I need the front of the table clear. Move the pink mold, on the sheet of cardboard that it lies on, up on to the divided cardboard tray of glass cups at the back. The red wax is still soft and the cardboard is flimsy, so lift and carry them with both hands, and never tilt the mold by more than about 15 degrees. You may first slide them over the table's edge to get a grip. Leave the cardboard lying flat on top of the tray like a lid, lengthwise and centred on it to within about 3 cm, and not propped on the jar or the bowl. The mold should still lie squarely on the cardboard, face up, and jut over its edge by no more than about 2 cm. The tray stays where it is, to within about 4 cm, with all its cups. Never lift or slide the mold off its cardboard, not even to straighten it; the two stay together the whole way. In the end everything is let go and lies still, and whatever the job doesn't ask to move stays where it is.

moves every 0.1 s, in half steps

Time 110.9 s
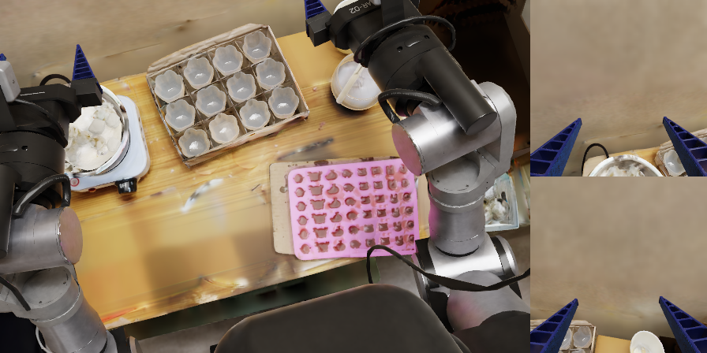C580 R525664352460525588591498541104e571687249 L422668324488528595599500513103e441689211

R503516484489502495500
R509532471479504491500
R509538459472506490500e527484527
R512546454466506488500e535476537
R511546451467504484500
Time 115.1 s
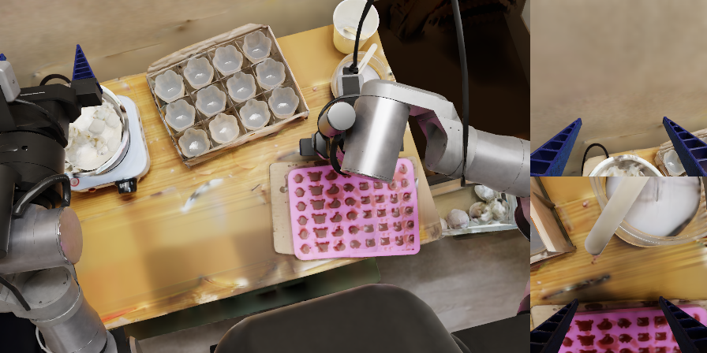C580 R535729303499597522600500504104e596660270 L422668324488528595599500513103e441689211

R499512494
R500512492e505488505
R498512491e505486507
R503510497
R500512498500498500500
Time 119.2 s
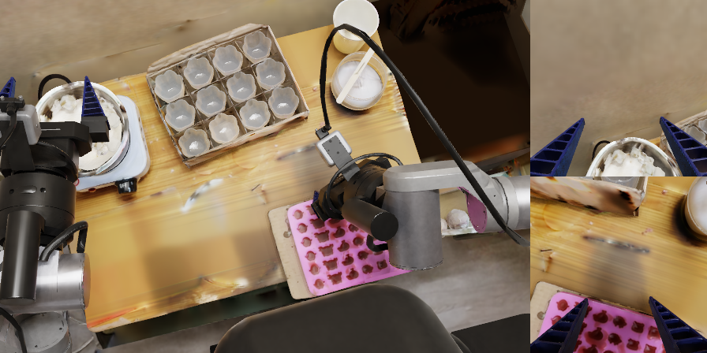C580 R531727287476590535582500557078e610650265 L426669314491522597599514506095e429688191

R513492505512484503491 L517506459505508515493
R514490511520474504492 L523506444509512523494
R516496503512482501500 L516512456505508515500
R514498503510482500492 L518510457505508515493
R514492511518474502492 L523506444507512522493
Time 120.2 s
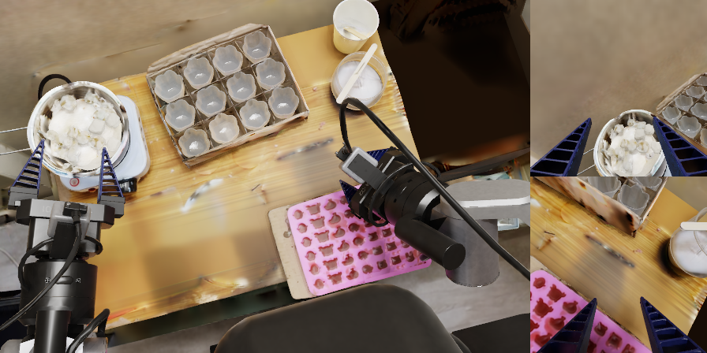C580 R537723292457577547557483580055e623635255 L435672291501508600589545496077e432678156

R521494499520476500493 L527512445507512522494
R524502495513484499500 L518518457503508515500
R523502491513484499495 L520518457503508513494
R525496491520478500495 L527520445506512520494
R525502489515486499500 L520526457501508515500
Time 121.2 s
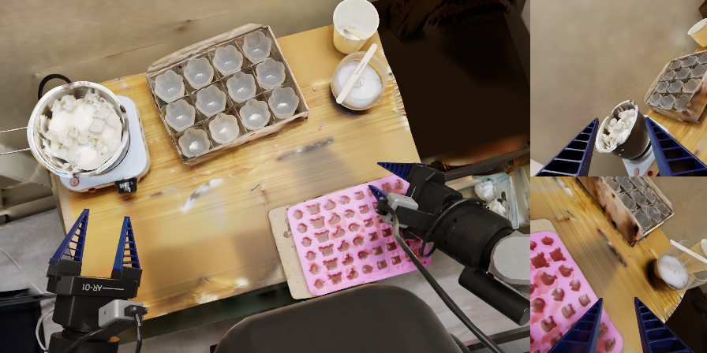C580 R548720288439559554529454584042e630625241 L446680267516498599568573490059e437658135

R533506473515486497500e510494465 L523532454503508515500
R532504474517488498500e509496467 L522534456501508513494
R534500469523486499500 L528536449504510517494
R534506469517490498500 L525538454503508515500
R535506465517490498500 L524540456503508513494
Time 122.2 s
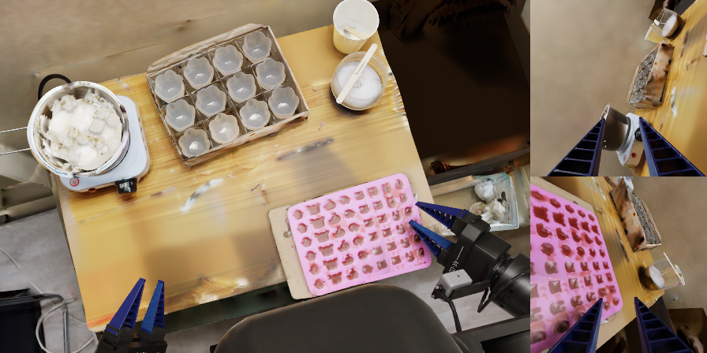C580 R564719271427539556509424564042e633627229 L459698244531496595541591491044e445654130

R531508462519490498500 L526542459503508513495
R532508460525486497500 L529546455505510515495
R529510461521490497500 L525542461503508513500
R529512463521490497500 L525542461503508513495
R527512461523488497500 L528548457505510515495e533522507
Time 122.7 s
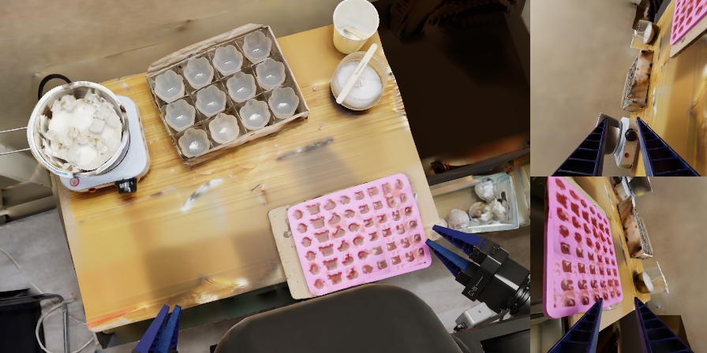C580 R571720262422528555501412547042e632634223 L466708233539496592527596493037e449657131

R524516466519490496500 L525546463503508513500e539524509
R520518467521490497500 L518548467503506513500
R518522467527490498500 L522554466504508517500
R515522471523492497500 L519550469503508513500
R508528475521494497500 L517548477504508511500e521534523
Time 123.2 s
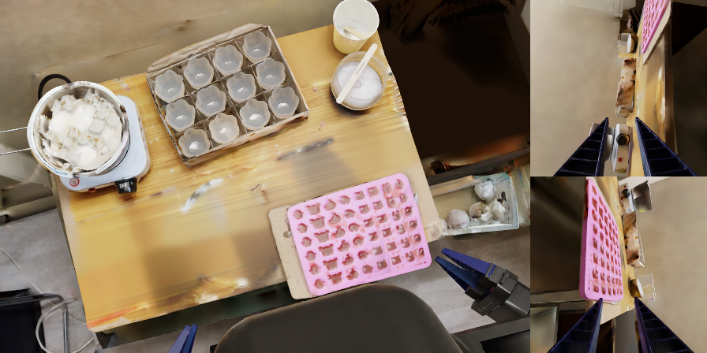C580 R575725254418519554496404527042e629646216 L471721225545497589513599496035e454664135

R503532478521494497500 L518550482504508511500e523538526
R500532480519494496500 L511546488504504511500
R501524486515496497500 L509538488502504509500
R499520487513496499500 L508530492501504506500
R498518489511496498500 L506526493501504504500
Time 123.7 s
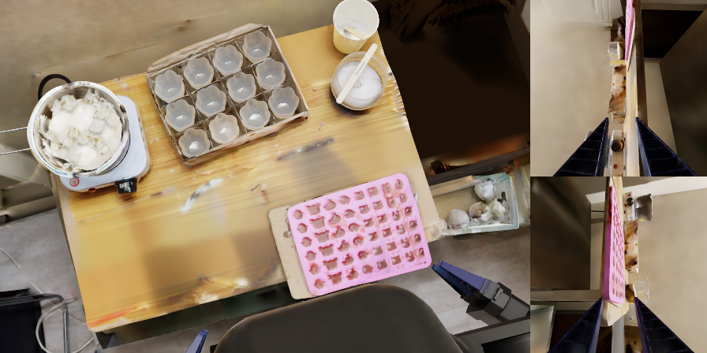C580 R575731250416512552494401513042e623658212 L474730222549498587505600499035e457671140

R498514491509498498500 L505520495501504504500
R497512493507498497500 L503518495
R497510493506498499500 L503514495500502502500
R499510494506498499500 L503514497501502504500
R498512491506498499500 L501514496
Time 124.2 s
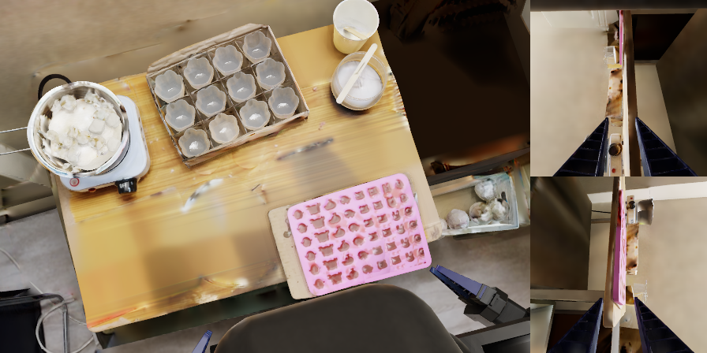C580 R575733249415510552492401507042e620663211 L476734221551499586501600500035e459674143

R497510493 L498512498500502502500
R497506497 L500508498
hold
hold
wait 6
R483500519506502508500
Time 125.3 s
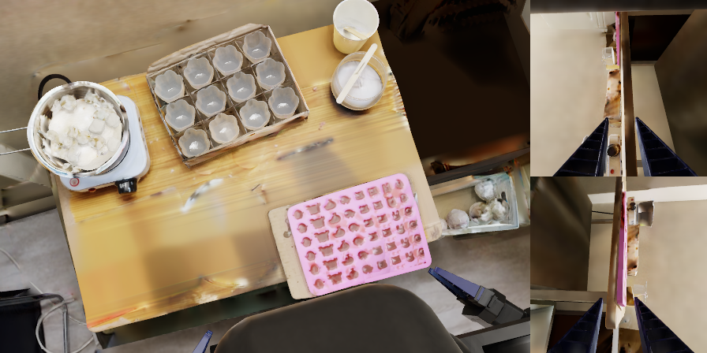C580 R574735249415508552493400505042e618666211 L476735221551500586500600500035e460675144

R467498540513502517500
R467500538509502514500
R482502527505500505500
R493502511500500500460
R497500505500500500460
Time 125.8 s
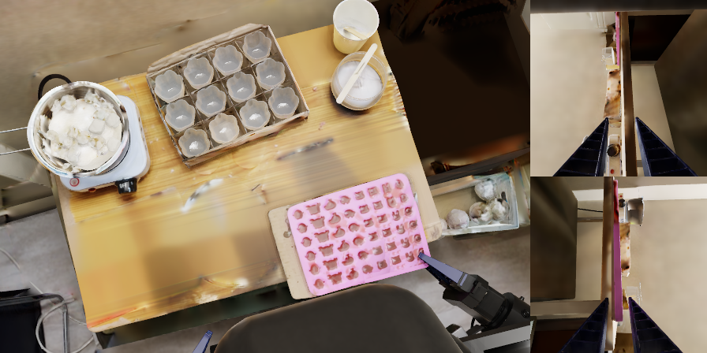C580 R568735255415499553501400499020e612673214 L476735221551500586500600500035e460675144

R504500501500502500473
R504500501500502500488
R502498502500500500488
R502496502500500500488
hold
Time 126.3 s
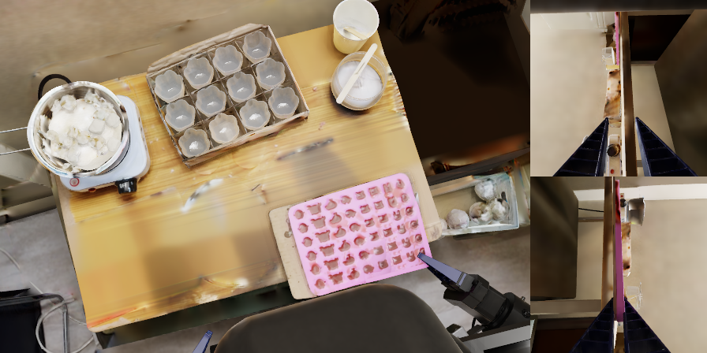C580 R568735255415499553501400500012e612673214 L476735221551500586500600500035e460675144

hold
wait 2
R479500495
R456500488
R442498483
R441498481
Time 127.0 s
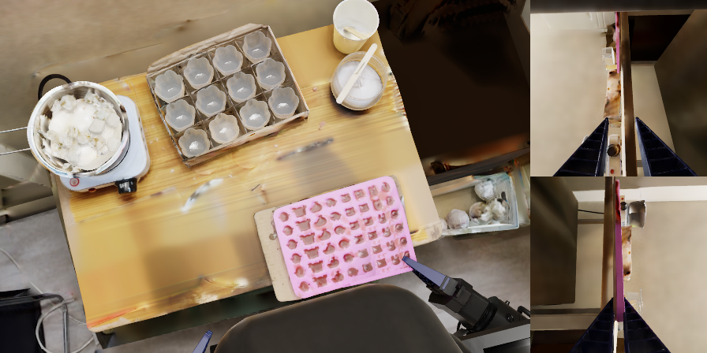C580 R560735253415500553500400499012e614671212 L476735221551500586500600500035e460675144

R441498481
R441498481500496502490
R439500480
R438500482
R460498487
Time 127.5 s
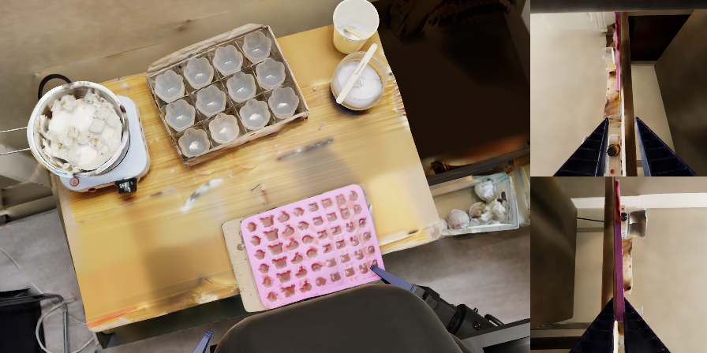C580 R546735250415499552500400499012e613672210 L476735221551500586500600500035e460675144

R466498488
R464500488
R460498487
R476498490
R479498491
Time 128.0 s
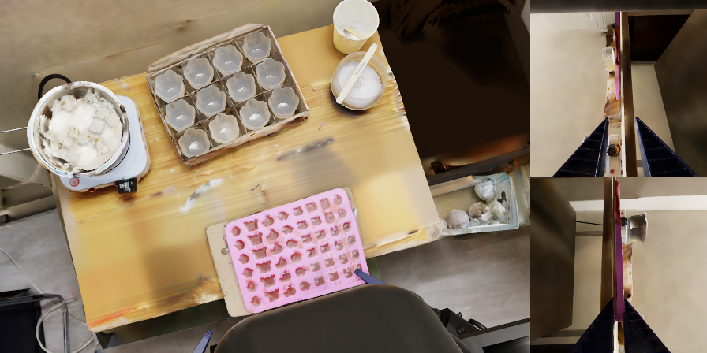C580 R540735248415499552500400499012e612672209 L476735221551500586500600500035e460675144

R477500491
R477498491500496502490
R479498491
R481500494
R479498493
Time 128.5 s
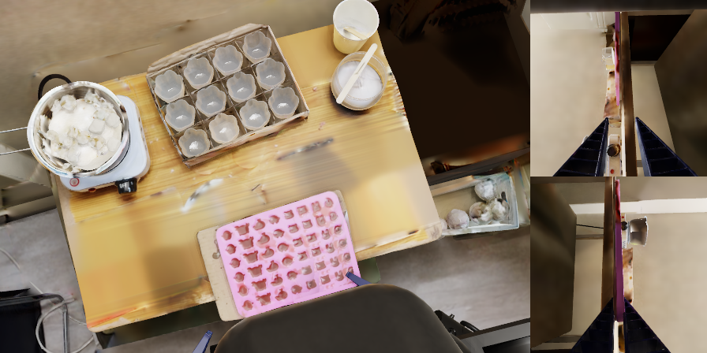C580 R536735247414499551500400499012e611673208 L476735221551500586500600500035e460675144

R481498494
R487498495
R491500494
R493498494
R495498495
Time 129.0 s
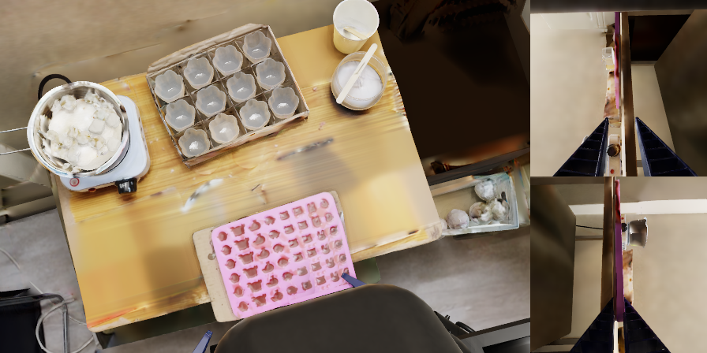C580 R534735246414499551501400499012e610673208 L476735221551500586500600500035e460675144

R497500497
R497500497
hold
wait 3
L511500517
L523500534
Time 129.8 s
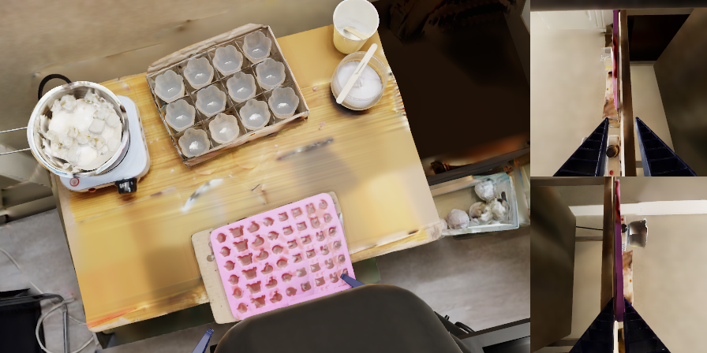C580 R534735246414499551501400499012e610673208 L477736223551500586500600499035e461675144

L532496542
L530496541
L520498529e497504503
L512498519e491502502
L508498508500502500465
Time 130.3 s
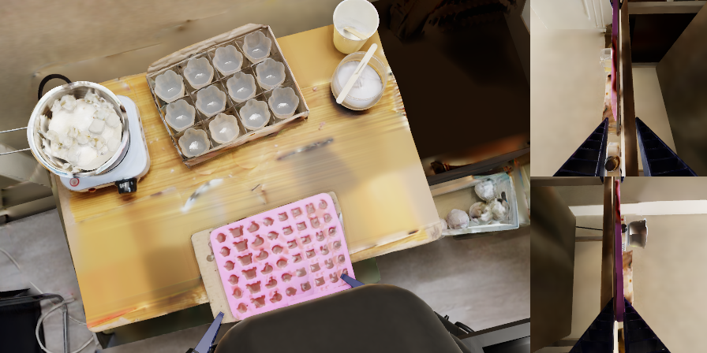C580 R534735246414499551501400499012e611673208 L482736230551500586500600500028e462676145

L505496505502500500465
L502500500500500500479
hold
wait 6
R500488500 L502488500
R500476500 L502476500
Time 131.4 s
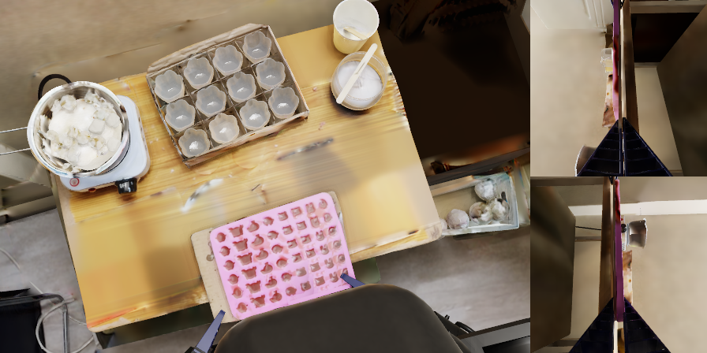C580 R534733246414499551501400499012e612672208 L482734231551500586501600500003e462675144

R499452504 L501452504
R498434508 L498432510
R496426509 L497424512
R496428509 L497426512
R499456506 L499456506
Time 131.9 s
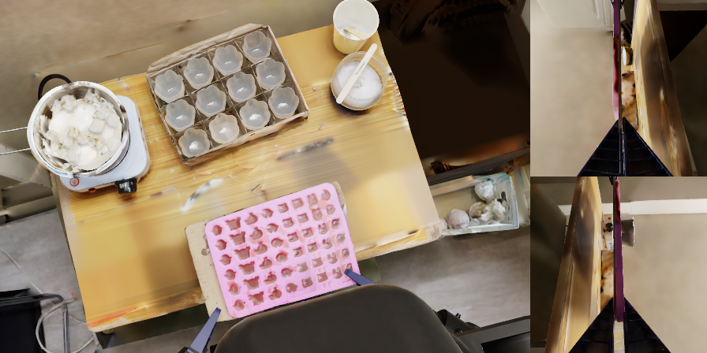C580 R533718248414499551501400499012e621661209 L482719233551500586501600499003e464666136

R500486500 L500484502
hold
hold
R492482525 L492480525
R485462550 L485462550
R479460565 L482460564
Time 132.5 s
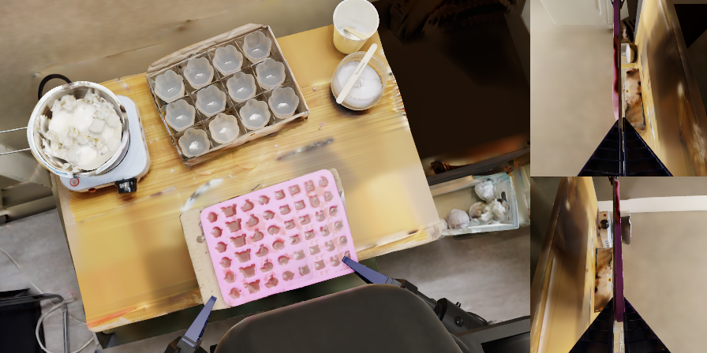C580 R531713255414499551501400500012e623658212 L479714239551501586501600499003e462666136

R479472567500498500490 L481472565
R478478569 L482478564502498500497
R478484569500496498490 L482484562
R478490571 L482492562502496500497e458526523
R479492573502496500490 L482494564e453526526
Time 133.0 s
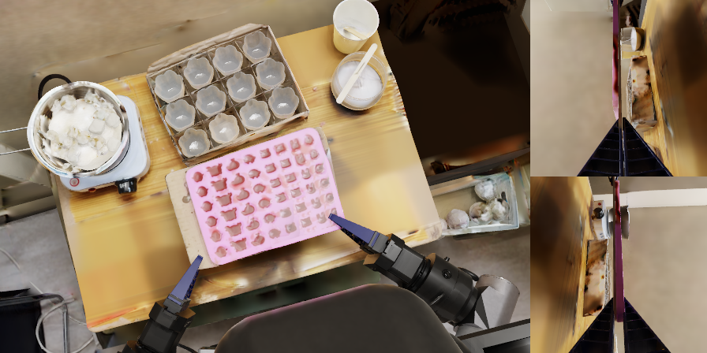C580 R525710272413501549500400501012e624658221 L474711256549500587501600499004e455672141

R488496544 L491496539
R488496546500496498490 L491498539500498500497
R483500560 L487502550
R478494573502496500490 L482496564502496498497
R488496544 L490498537
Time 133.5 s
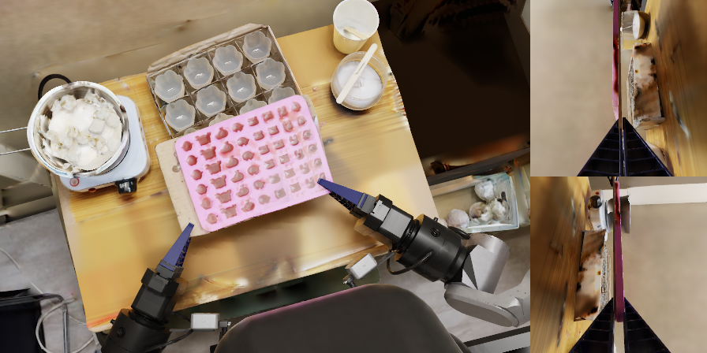C580 R521709284411501546499400501012e622660229 L471710267547500588502600499004e450677147

R488496546500498500490 L489498539e470514524
R482498562498498498490 L484502552498498500497e460518534
R477496575500496498490 L482498564500496500497
R486496546e487502540 L490498537
R488498546 L489498539
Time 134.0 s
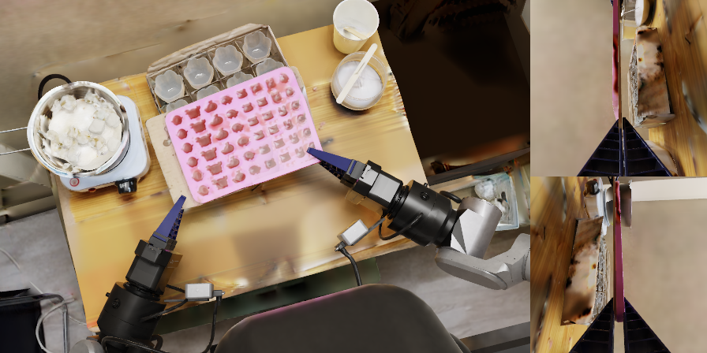C580 R517709298410502544498400502012e619661239 L467711279544500590502600498004e444682155

R483498560500496500490 L486500552500498500497
R477496575 L482498564500496500497
R486496546 L489500539
R486500546498498498490 L489506539498498498497
R483506560497496495490 L487514550497498495497
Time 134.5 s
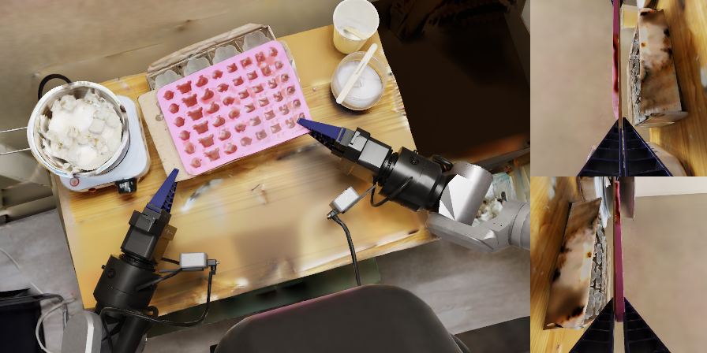C580 R514710310409504541497400503012e615662248 L464711290542501591504600497004e441686163

R485500550 L488506542
R491506531497500495490 L494514525497500495497e484506525
R493514523494500492490 L496526520494500492497e487504524
R496514520494500492490 L499524514494500492497
R497510512495500495490 L501518506495500495497
